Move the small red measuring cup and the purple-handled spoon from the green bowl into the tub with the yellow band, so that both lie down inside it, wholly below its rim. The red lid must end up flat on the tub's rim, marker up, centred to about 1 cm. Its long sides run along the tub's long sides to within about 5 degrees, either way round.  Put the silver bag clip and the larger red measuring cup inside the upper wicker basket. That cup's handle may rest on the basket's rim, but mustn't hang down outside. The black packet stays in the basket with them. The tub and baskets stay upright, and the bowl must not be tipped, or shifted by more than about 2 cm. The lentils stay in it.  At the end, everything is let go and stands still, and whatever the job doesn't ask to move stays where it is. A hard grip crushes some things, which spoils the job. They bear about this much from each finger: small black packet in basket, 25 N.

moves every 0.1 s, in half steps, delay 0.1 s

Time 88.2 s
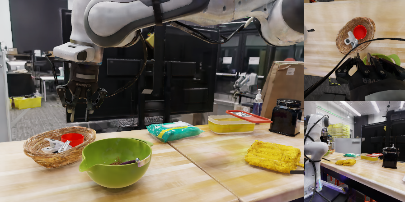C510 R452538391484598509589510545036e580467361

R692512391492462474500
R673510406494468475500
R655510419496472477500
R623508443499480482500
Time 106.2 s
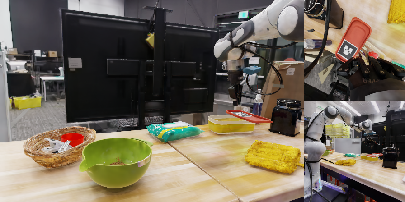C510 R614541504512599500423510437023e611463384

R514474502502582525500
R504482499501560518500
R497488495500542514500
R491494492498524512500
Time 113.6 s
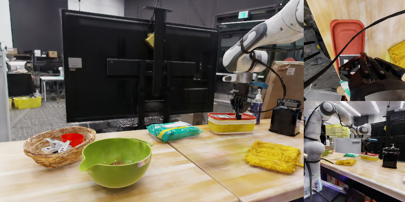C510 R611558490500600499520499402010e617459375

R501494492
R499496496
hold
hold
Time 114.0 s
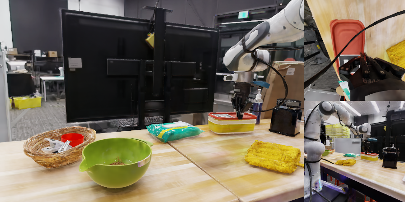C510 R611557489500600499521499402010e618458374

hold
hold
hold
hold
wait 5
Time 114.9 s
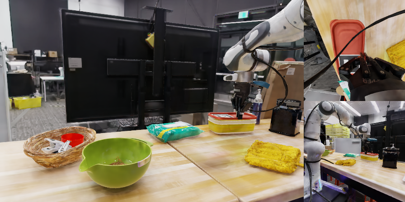C510 R611557488500600499521499402010e618458373

hold
R502500502
R502500502
hold
R503504505
R505508507
R503512505
R503514505
R502514502
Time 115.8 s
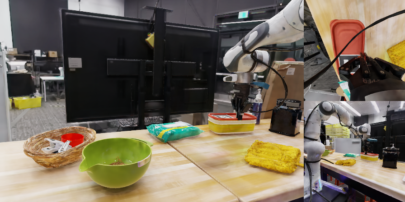C510 R611558489500600499521499402010e617458374

R502514502
R502508500
R500506498
hold
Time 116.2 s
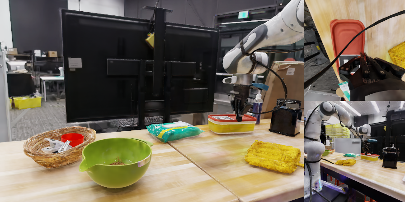C510 R611560489501600499521499402010e617459375

hold
hold
R500500498500498502514
R500500498500498502514
R498500498500498502514
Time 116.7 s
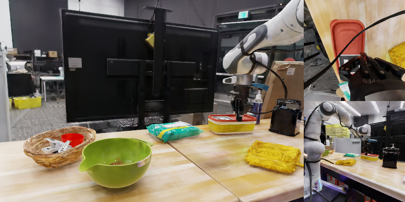C510 R611560489501600499520499402014e617459375

R498500498500498502505
hold
hold
hold
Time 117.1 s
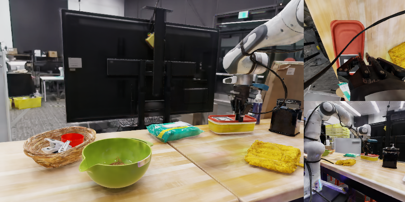C510 R611560489501600499521499402024e617459375

hold
hold
hold
hold
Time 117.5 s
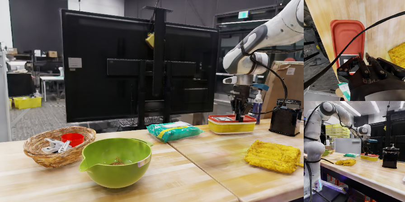C510 R611560489501600499521499402023e617459375

R498486498
R498474498
R499440492
R501410484
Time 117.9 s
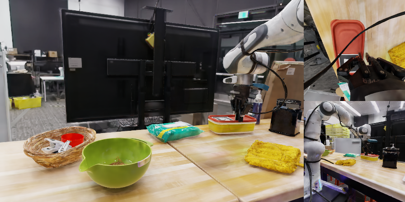C510 R611560489500600500521500402023e617459374

R503386456
R507376428
R513386417
R516400413499504494500
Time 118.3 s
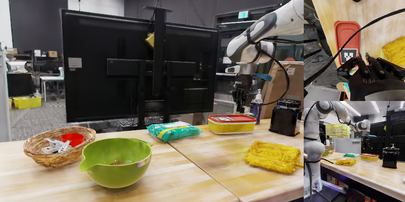C510 R610546485497600500523501403023e621456368

R516430426499504494500
R514454439497504491500
R511476457495504491500
R509490471495504491500
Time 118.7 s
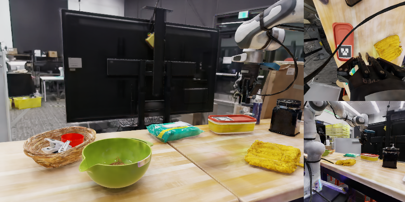C510 R611535477496600501523502403023e626454358

R509496481496504489500
R510498485496504489500
R510496487498504489500
R510494487498504489500
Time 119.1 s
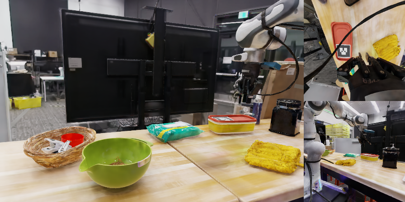C510 R611535476496600501523502403023e627454356

R508492489497504491500
R506494491
R505494497
R504496501
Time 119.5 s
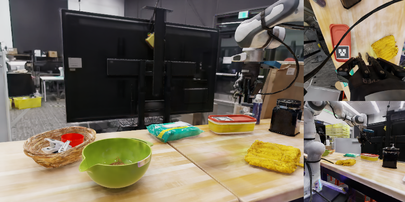C510 R612534474500600500521500402023e627454356

hold
hold
hold
hold
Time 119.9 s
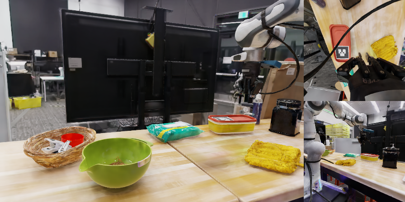C510 R612534474501600500521500402023e627454356

hold
hold
hold
hold
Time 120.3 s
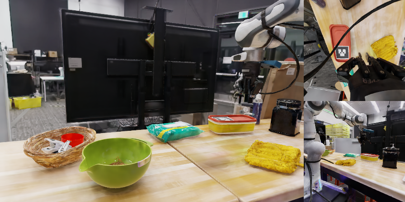C510 R612534474501600500521500402023e627454356

hold
hold
hold
hold
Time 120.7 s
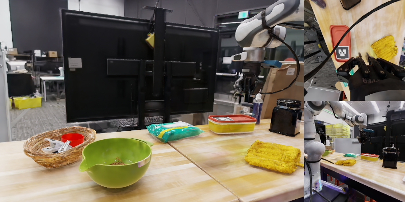C510 R612534474501600500521500402023e627454355

done
